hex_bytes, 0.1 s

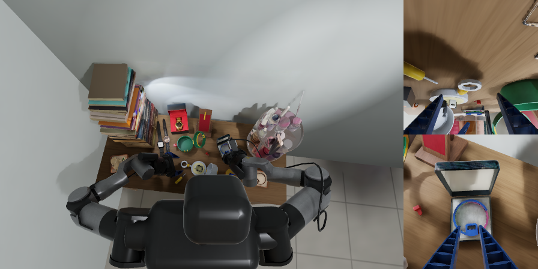R 165 1175 292, -22 82 53, 92 0 38, 27. L -110 1195 226, 54 83 17, -31 1 95, 75. Camera 1239, 1 95 32, 100 -1 0

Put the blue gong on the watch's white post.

80080080080380D803BD9800800800800800800428
